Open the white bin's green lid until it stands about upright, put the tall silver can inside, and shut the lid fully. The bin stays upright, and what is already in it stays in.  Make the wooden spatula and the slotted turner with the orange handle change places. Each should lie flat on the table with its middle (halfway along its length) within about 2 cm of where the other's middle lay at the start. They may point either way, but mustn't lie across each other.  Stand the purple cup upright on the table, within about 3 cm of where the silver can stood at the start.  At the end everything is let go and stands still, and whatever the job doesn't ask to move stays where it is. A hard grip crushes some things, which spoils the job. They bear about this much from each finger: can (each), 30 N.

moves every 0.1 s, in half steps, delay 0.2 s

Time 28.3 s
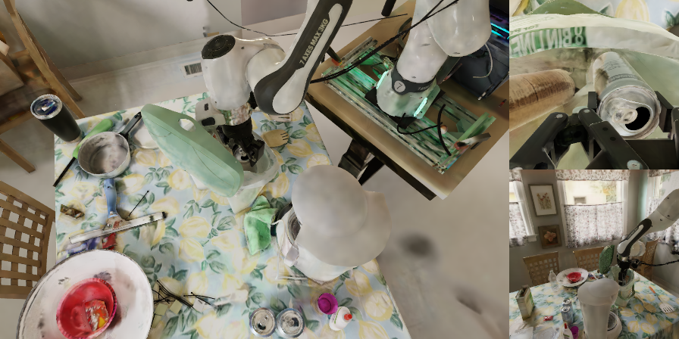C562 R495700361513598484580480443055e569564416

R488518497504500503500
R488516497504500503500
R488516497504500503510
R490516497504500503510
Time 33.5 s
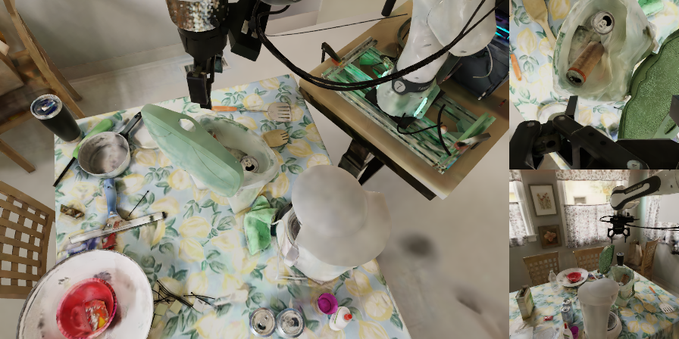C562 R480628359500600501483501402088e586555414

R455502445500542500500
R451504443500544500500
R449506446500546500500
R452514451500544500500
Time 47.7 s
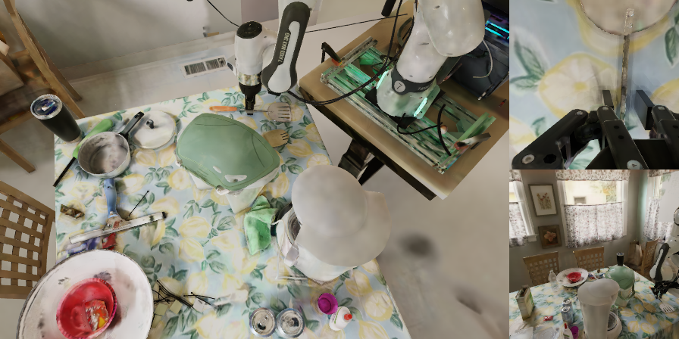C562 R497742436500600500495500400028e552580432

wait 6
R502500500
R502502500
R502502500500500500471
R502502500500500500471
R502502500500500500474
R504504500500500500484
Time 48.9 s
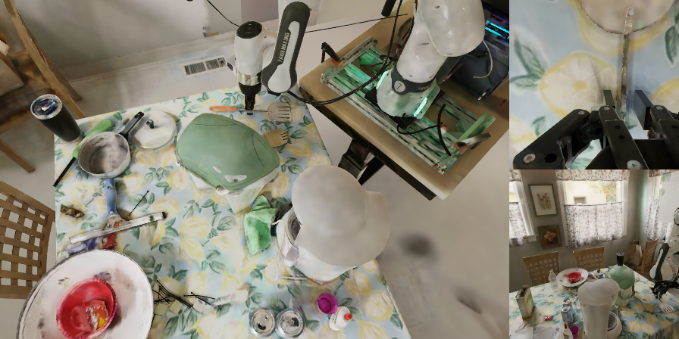C562 R497742436500600500495500400021e552580432

R504504500500500498494
R504504500500500498494
R504504500500500498494
R504504500
R504504500
R504504500
R504504500
R504504500
R504504500
R504504500
R504504500
R504504500
R504504500
R504504500
R504504500
R502504500
R504504500
R502504500
R502504500
R502504500
R502476500
R502446500
R512432486498492500494
R517420474498482502494
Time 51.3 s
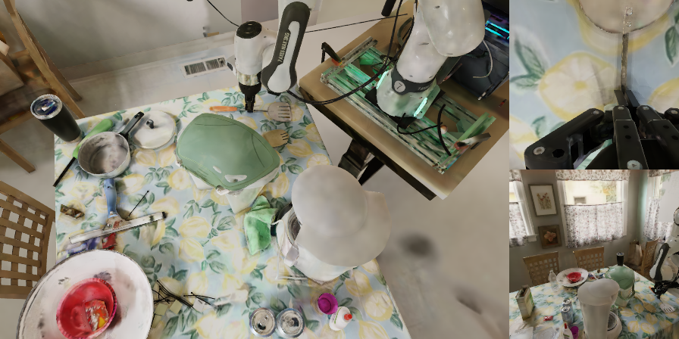C562 R497742436501600500495500400006e553579431

R533426454498468504494
R545438436498458504494
R552456431498452504494
R550470432499448506494
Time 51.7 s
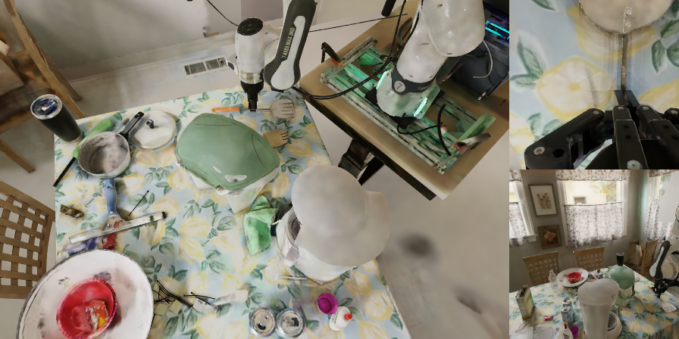C562 R501738433502600500505500400006e556576430

R532490450499462508494
R516506466499478510494
R500514482497490510494
R489522493499494510494
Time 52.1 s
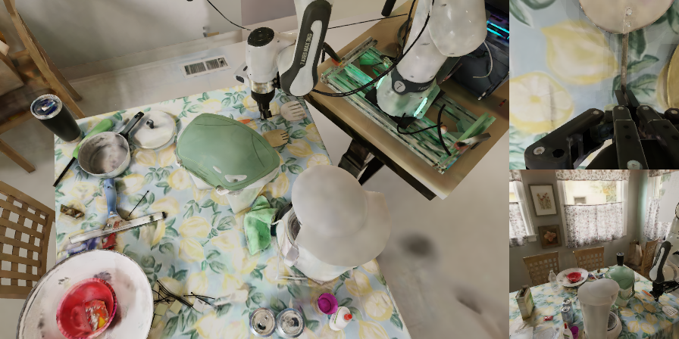C562 R509737425505600500525499403006e558573427

R482518500499496510494
R476514503499498510494
R472502501499498510494
R472498501499498508494
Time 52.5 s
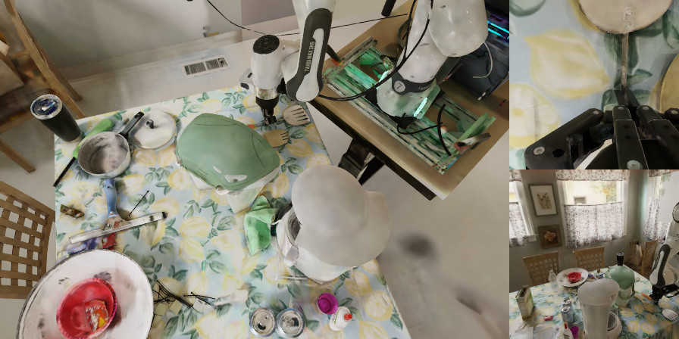C562 R512742422504600500529499404006e556576426

R472498501499498508494
R472498501499498508494
R472498501499498508523
R472496501499498508523
R472498501499498508522
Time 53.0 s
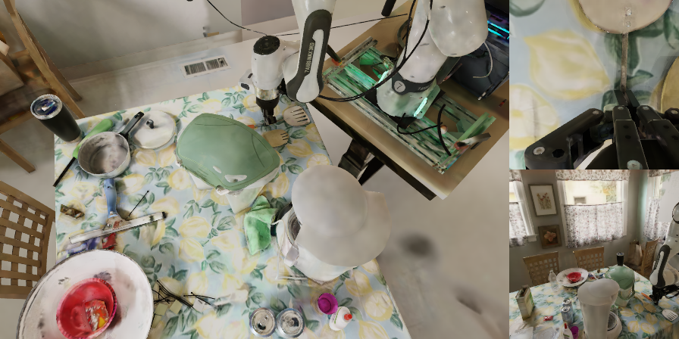C562 R512742422504600500529499404006e555576426

R500500500500500500513
R500500500500500500500
hold
hold
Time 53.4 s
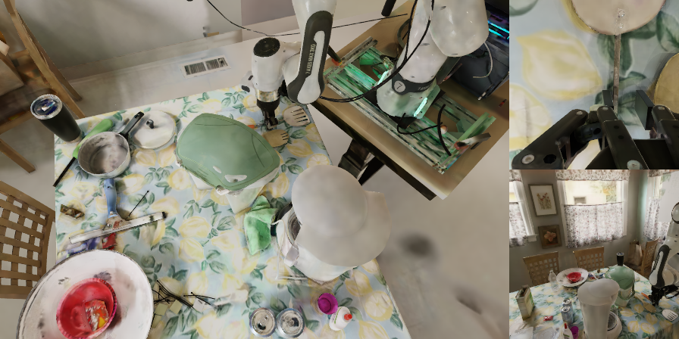C562 R513742421505600500530499405029e555576425

R498472500500500504500
R496446500499500508500
R481426476499504510510
R464408452499510512510
R456414439499512510523
R460428434499514508515
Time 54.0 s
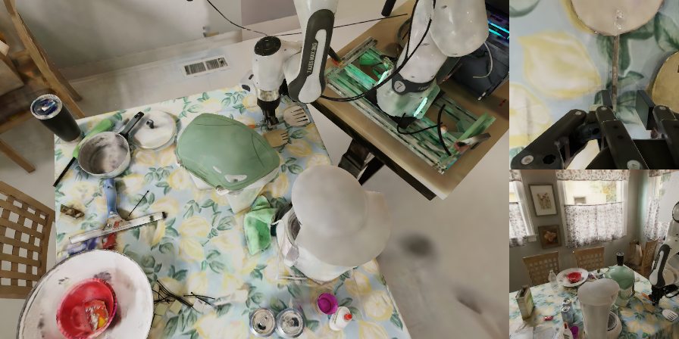C562 R513740420504600500530499405035e557574425

R465446442499512506512
R466460454499512506500
R467468464498512504500
R468470472498512504500
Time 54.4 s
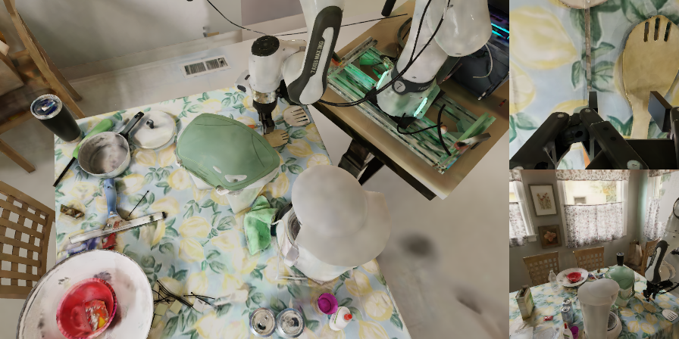C562 R509733412502600501528500404054e561570421

R469472476498510504500
R469472478498510504500
R469474478498510504500
R471474475497510504500
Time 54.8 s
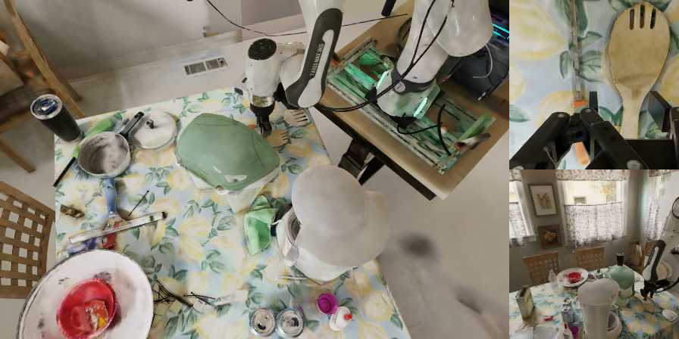C562 R507732408502600501525501403053e561570419

R473476479497508504500
R478478483497508504500
R480478486498506504500
R482478486498506504500
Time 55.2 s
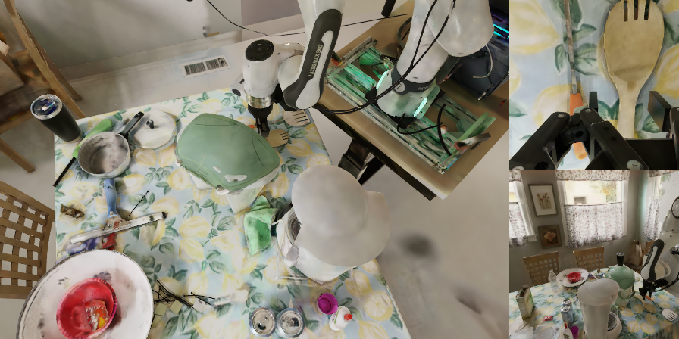C562 R505732407502600501524501403053e561570418

R480478486498506504500
R480478488498506504500
R483480492498506504500
R491482495
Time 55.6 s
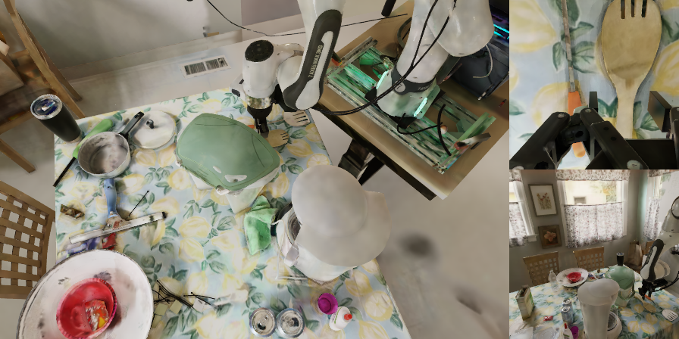C562 R505731406501600501523501403053e562570418

R498486498
R502492500
R506496499
R506500499
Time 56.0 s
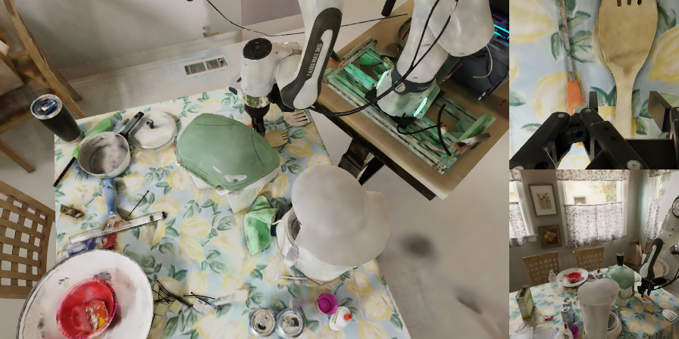C562 R502729405500600500521500402053e562569418

R508502499
R506502499
R504502500
hold
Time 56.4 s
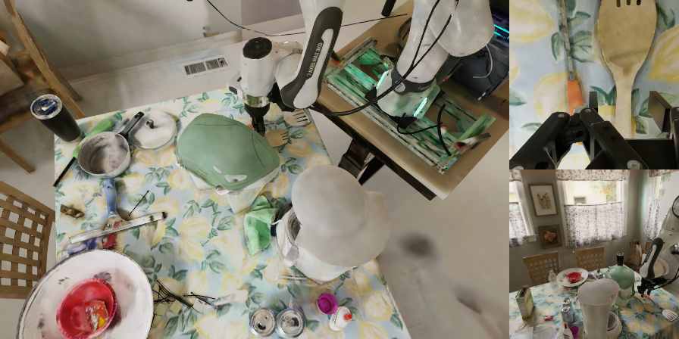C562 R503729405500600500521500402053e563569418

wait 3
R503518496
R509532491
R509536489
R505544491
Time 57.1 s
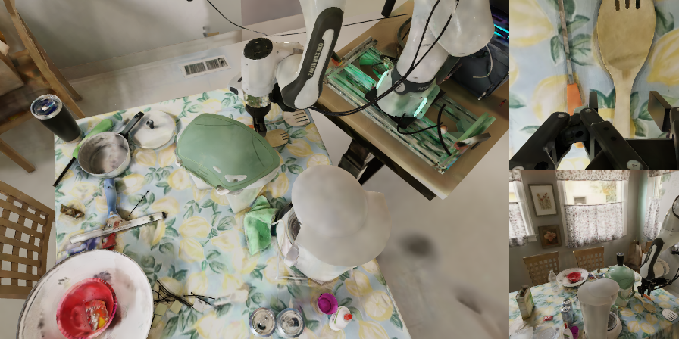C562 R504729405500600500521500402053e563569417

R499548494
R494550499
R490544501
R488540501
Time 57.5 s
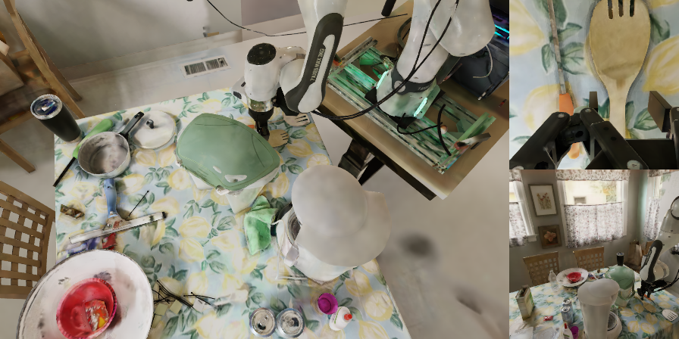C562 R506733403501600500521500402053e561571417

R484538502
R482538502
R480536502
R480536502
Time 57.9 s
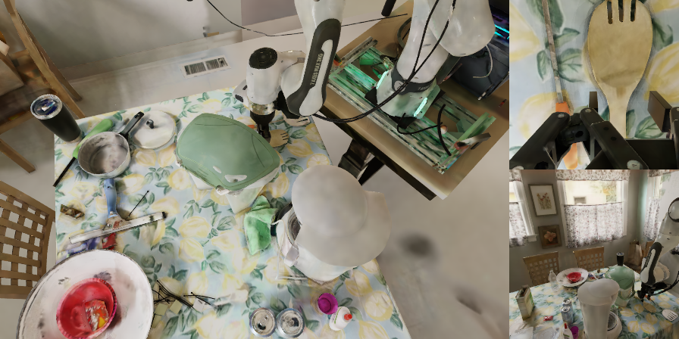C562 R507736403501600500521500402053e559573416

R480536502
R482532502
R482528502
R482524504
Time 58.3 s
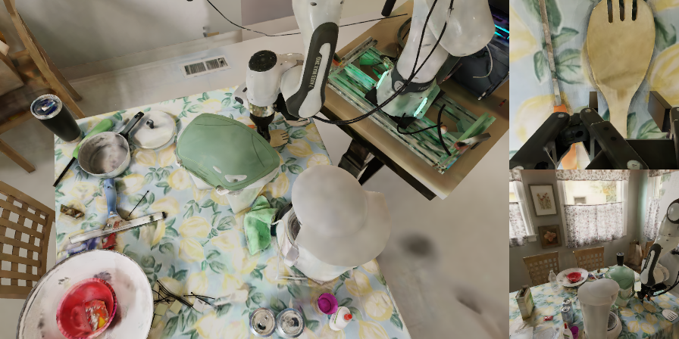C562 R507738403501600500521500402053e558574416

R482520504
R482520504
R484518504
R490516503
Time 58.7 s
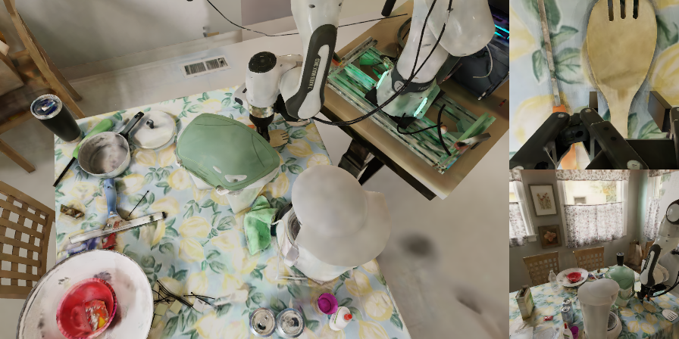C562 R507739403501600500521500402053e557575416

R494510501
hold
hold
R502494500
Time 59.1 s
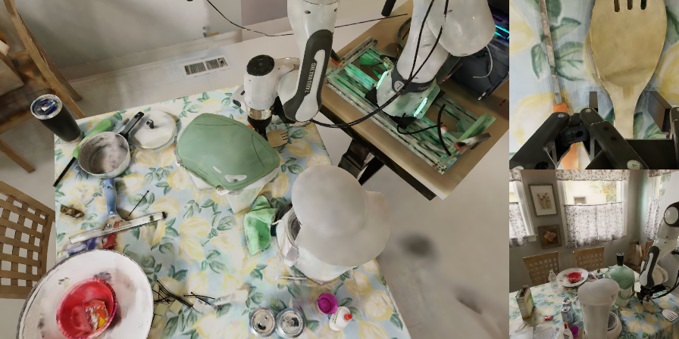C562 R505742403500600500521500402053e555578415

R502494502
R502494502
R502494502
R502494502
R504494502
R502494502
R504494502
R504498502
R504500502
R504502502500500500460
R504502502500500500460
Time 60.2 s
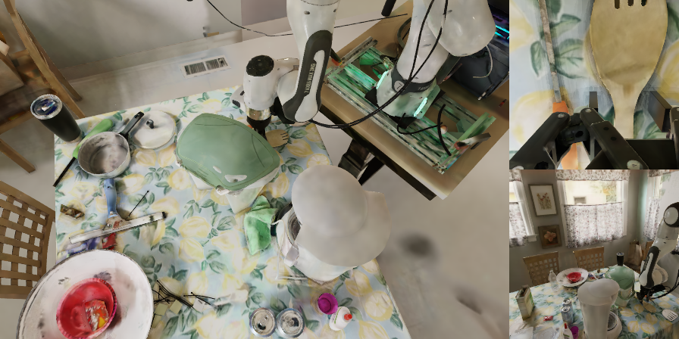C562 R504742403499600500521500402053e555578415

R504502502498500500460
R504502502498500500460
R504502502498500500462
R504502502500500500462
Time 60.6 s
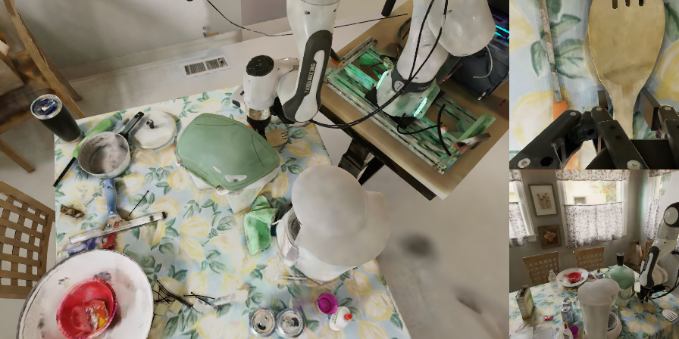C562 R504742403499600500521500402037e555578415

R504502500500500498462
R504502500
R504502500
R504502500
R504502500
R504502500
R504502500
R504502500
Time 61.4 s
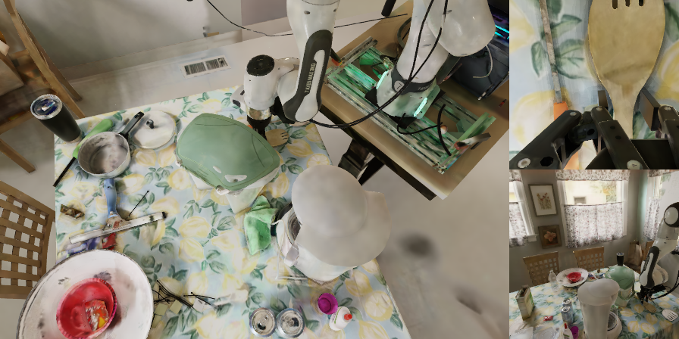C562 R504742404499600500521500402037e555578415

R504502500
R504502500
R504502500
R504502500
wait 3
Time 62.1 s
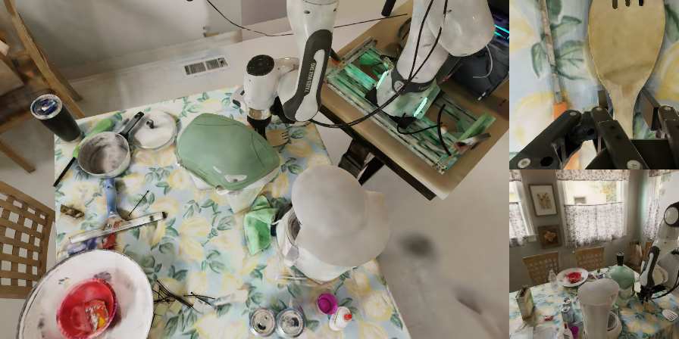C562 R504742404500600500521500402037e555578415

R505474511
R509448523
R506434550498494502490
R498424571498488504490
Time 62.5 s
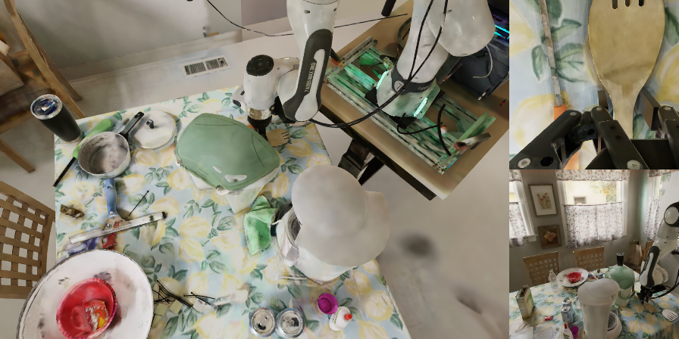C562 R505741404501600500520500402037e555577416

R494432569498486504490
R491448578498482504490
R487466580498478504490
R487478574499478506490
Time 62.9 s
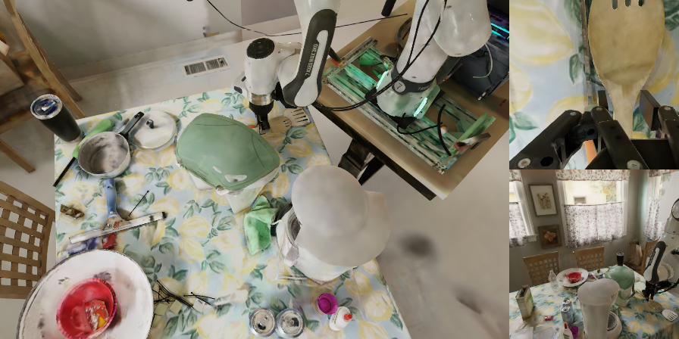C562 R507735413502600500524500403037e559572422

R483484581499476506490
R480484585499474506490
R479484563499478506490
R479492559499480506490
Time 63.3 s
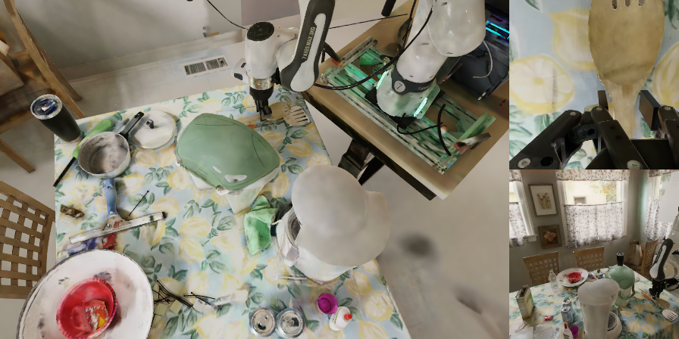C562 R507733426502600500534499406037e561570429

R476500553499480506490
R474516539499484506490
R473530527501490506490
R471542513501494506490
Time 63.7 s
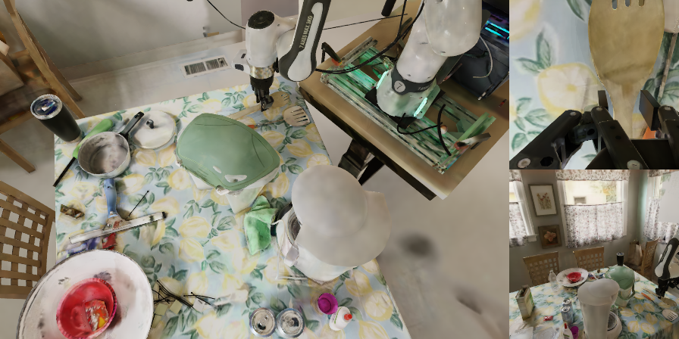C562 R507733435502600500542499409037e561571435

R466548504499494506490
R464542504501496508490
R463534506501496510490
R463522508501496510490
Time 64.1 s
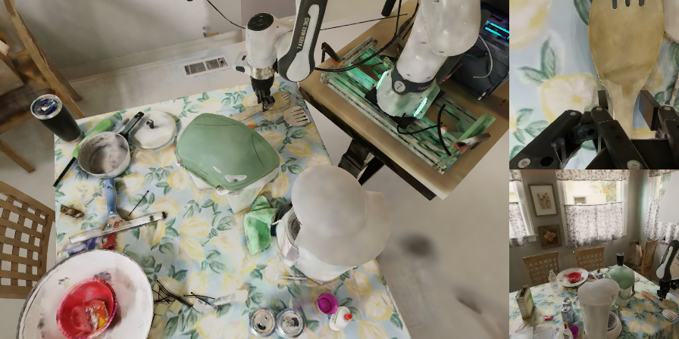C562 R508738437504600499544497410037e559573437

R463512508501498512490
R463506508501498512490
R465502510501498510490
R467502510503498510515
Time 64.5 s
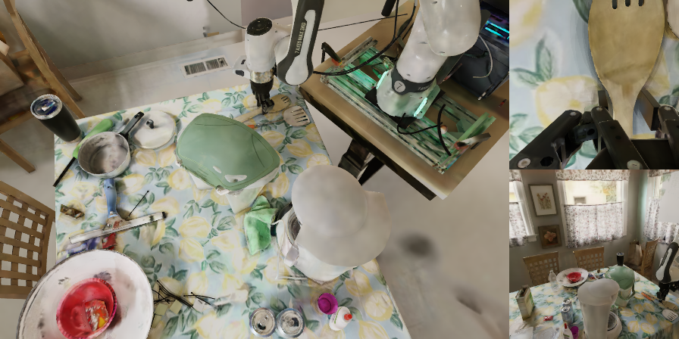C562 R508741437504600499545497411037e556576438

R467502510503498510515
R473504507503498508515
R482504502501498506509
R492504499
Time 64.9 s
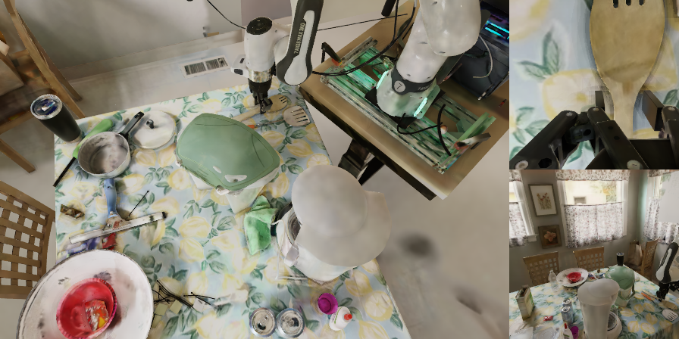C562 R505741438502600499545499411047e556577438

hold
hold
hold
hold
